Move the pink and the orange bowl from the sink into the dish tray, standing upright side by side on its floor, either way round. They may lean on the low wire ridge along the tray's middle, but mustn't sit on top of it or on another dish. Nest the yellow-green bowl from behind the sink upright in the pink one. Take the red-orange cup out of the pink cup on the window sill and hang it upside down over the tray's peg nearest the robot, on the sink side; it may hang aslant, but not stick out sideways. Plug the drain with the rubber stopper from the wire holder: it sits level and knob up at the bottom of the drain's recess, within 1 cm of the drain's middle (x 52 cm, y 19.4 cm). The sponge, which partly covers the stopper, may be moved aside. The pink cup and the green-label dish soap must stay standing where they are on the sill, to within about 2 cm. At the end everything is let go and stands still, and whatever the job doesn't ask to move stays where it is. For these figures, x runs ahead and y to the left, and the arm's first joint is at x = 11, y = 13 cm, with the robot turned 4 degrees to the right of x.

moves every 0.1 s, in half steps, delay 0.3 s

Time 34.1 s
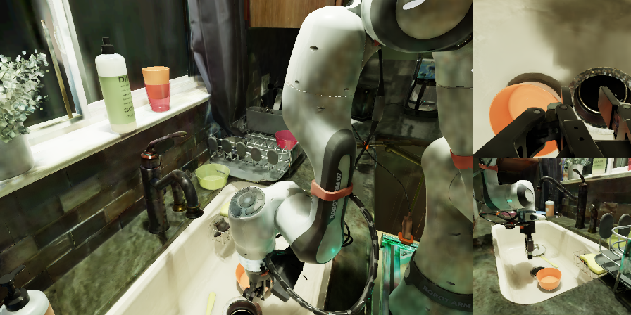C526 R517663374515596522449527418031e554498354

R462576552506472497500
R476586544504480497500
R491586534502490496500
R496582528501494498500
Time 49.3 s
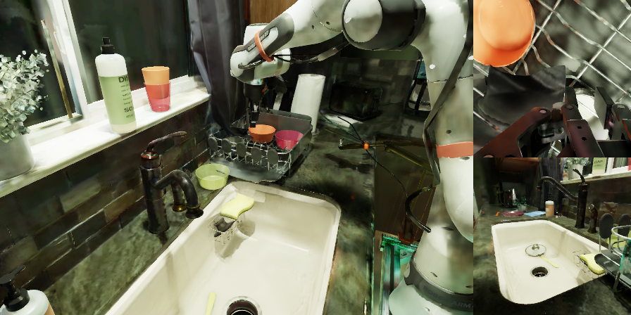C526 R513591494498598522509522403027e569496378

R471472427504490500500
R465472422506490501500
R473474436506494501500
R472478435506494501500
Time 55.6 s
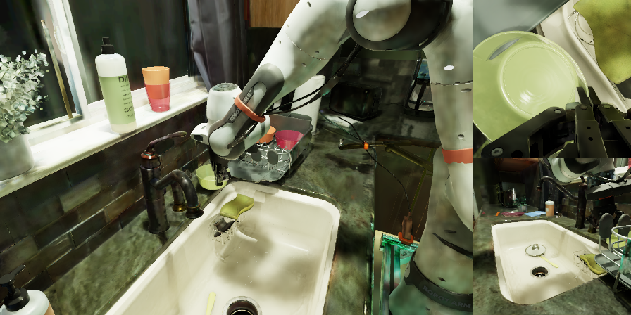C526 R485627448492597523540524412003e560497368

R502424501
R510390499
R522366494
R530356487
R532376483
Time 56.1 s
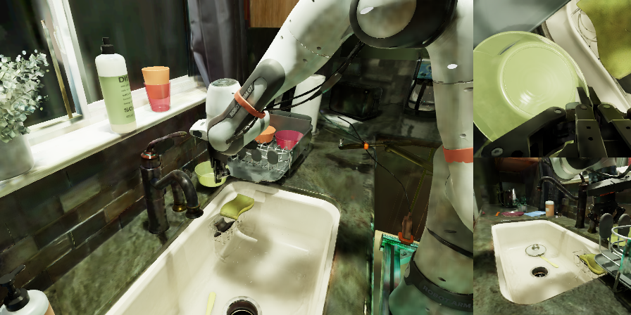C526 R484618449491597522540524412003e565494367

R528400481
R521442482
R515476485
R511498488
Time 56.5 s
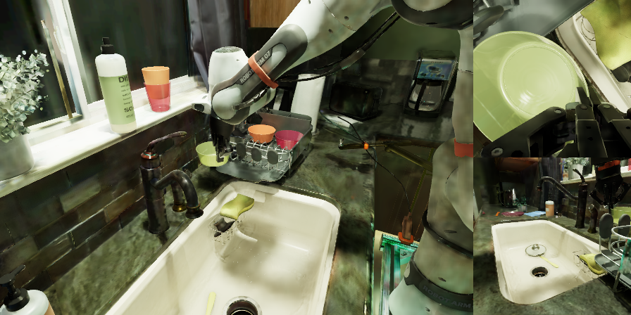C526 R487600448491597522541524412003e574489364

R507508490
R506508494
R503504495
R502502496
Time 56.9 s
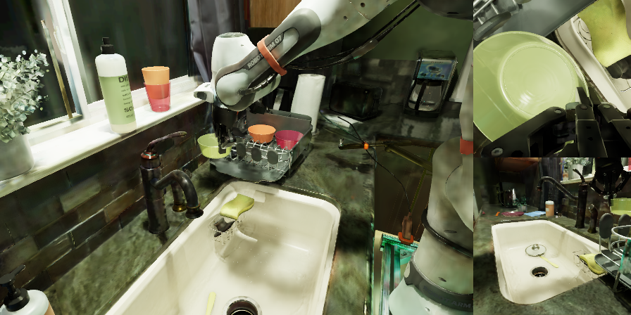C526 R488597447491597522541524412003e578487362

hold
hold
hold
hold
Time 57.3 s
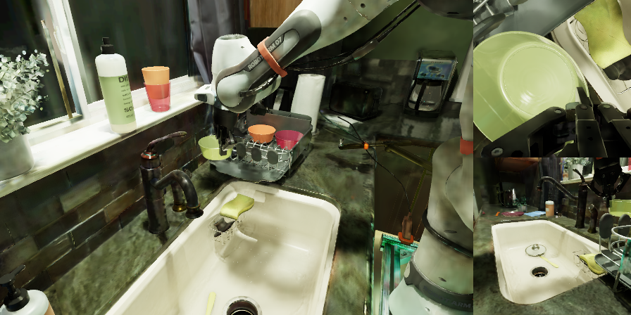C526 R489597446491597521541523412003e578487362

hold
hold
hold
hold
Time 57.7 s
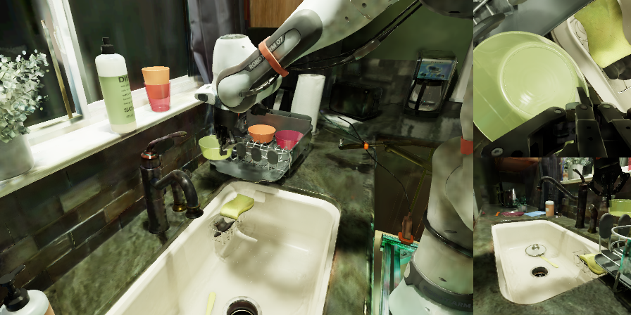C526 R489597446490597522541524412003e578487362

hold
R511482508500504500497
R526466514500508500497
R552440530498516499497
R577420539498520499497
R587426549496522498497
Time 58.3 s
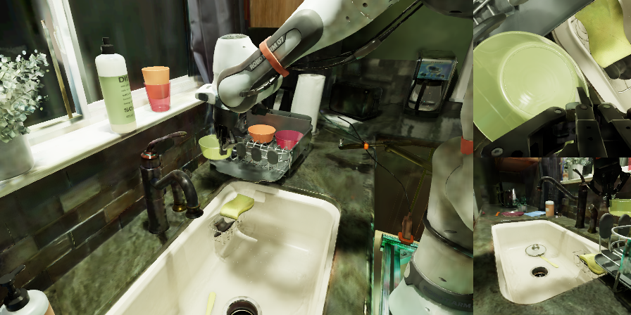C526 R490595448490597523539525411003e581486362

R589438555496522498497
R585456557497522496497
R559476541497516496497
R556490544497514496497
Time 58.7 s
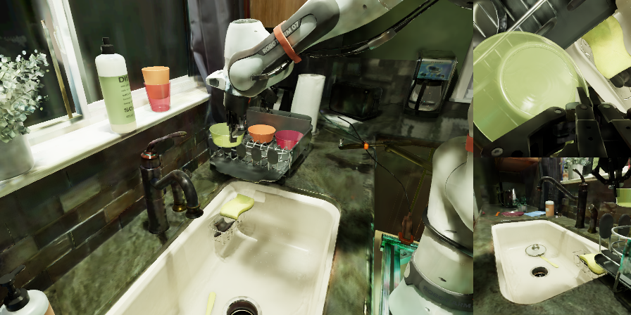C526 R502585455492597523529525408003e587485361

R556496548497516496497
R566498559497518496497
R554498547498514495497
R556496553498514495497
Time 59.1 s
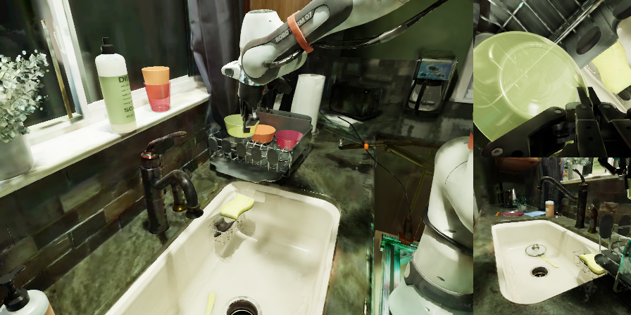C526 R510583462493597524522525406003e590484361

R556496556498514495497
R564496567497516496497
R551498557497512496497
R553500561497512496497
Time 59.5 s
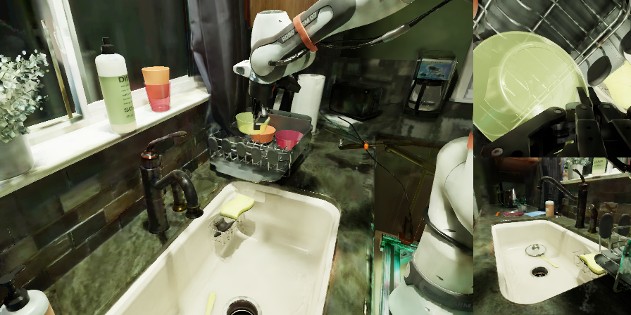C526 R519583469495597525515525404003e592484362

R552502564496512495497
R558502573496514495497
R543502560496510495497
R544506562495510497497
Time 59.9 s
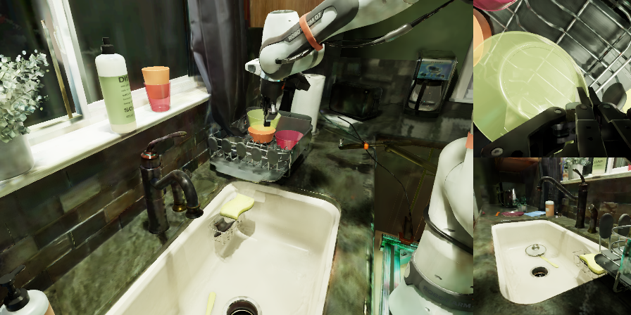C526 R529583476497597525507526404003e592484364

R544508565495510497497
R553512574495512497497
R541510563495508497497
R538514564495508497497
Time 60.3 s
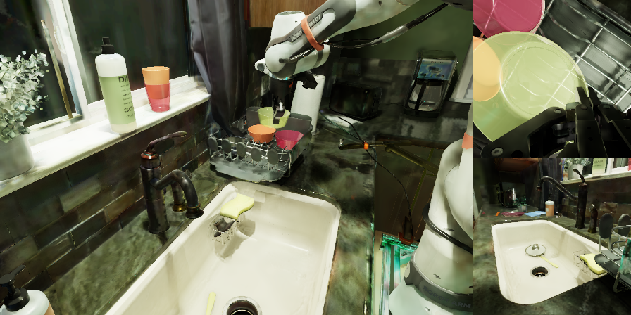C526 R536583483499597526501526403003e590485366

R531518560495508497497
R529520559494508499497
R527520555496506500497
R521516550
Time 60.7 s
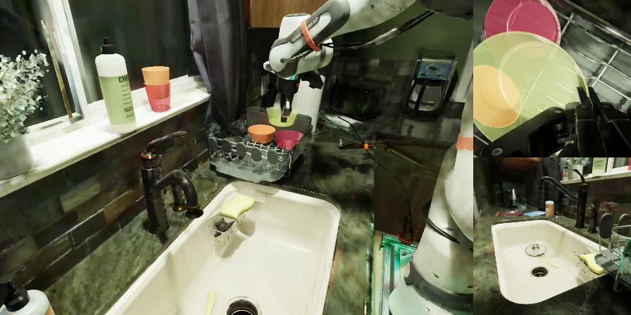C526 R545585491502597525494526404003e587487369

R515514544496502498497
R509512539
R505510537496500500497
R504512534497500501497
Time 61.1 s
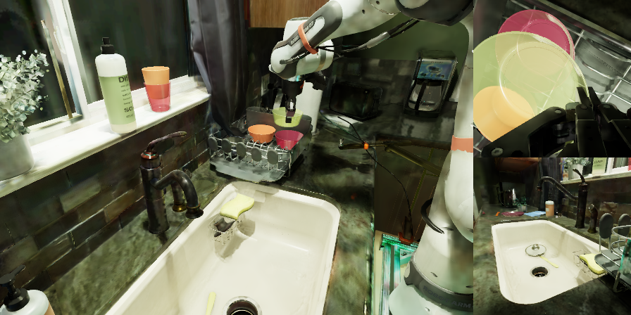C526 R549587496504597525490525404003e584488372

R505510532
R505510532497500501497
R503510531
R499508527
